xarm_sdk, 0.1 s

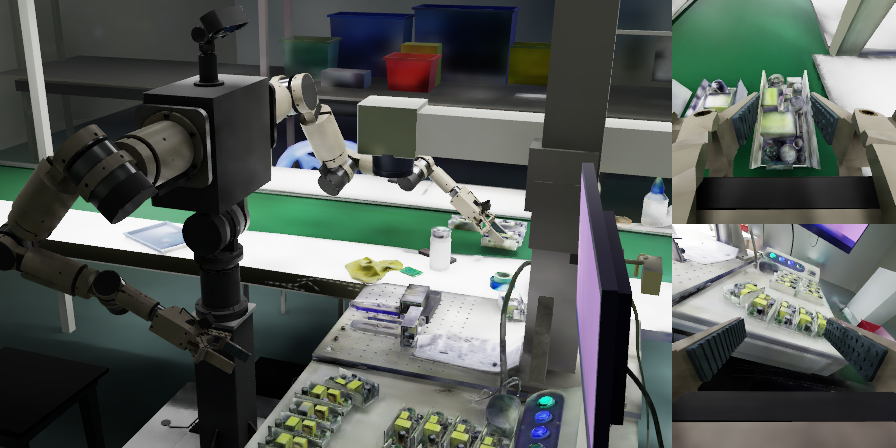R 286 -452 76, 93 -2 -38, 10 -95 28, 76. L 627 552 16, 76 0 -65, 0 -100 0, 49. Camera 898 -1615 833, -32 88 -34, 94 34 0
right.set_servo_cartesian([286.3, -451.9, 76.0, 143.0, -61.7, 39.5])
right.set_gripper_position(850)
left.set_servo_cartesian([627.2, 552.1, 15.6, -179.7, -49.8, -0.5])
left.set_gripper_position(549)

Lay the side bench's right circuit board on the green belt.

right.set_servo_cartesian([294.4, -440.6, 61.5, 148.8, -61.3, 31.4])
left.set_servo_cartesian([627.2, 552.1, 15.6, -179.7, -49.8, -0.6])
left.set_gripper_position(62)
